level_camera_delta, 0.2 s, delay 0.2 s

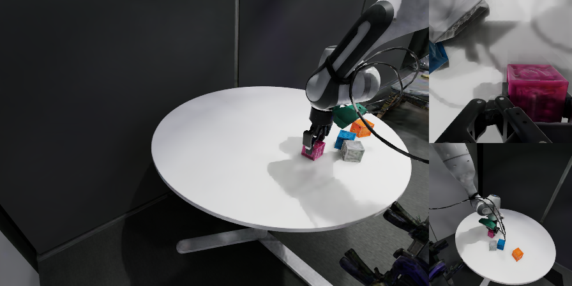R 332 505 687, -1 100 0, -78 -1 -62, 54. Camera 533, -2 56 83, 100 4 0

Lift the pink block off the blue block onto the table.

R500500500500502499467
